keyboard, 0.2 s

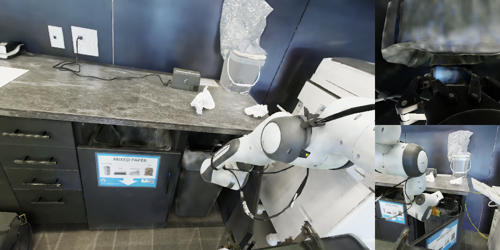R 320 598 826, 5 44 90, -100 1 6, 74. Camera 433, 10 53 84, 98 -19 0

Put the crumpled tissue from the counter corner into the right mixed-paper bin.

> d9 r11 s25 k1 e1 l1 z14
